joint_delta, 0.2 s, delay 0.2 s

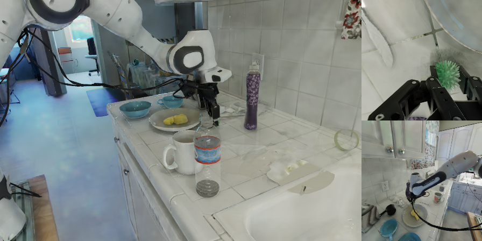R joints 12 38 -12 -90 5 137 23, 737 13 21, 15 -6 -99, 39 92 0, 32. Camera 168 -688 405, 47 79 -38, 85 -53 -6

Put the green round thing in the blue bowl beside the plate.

R524435496475487459499468
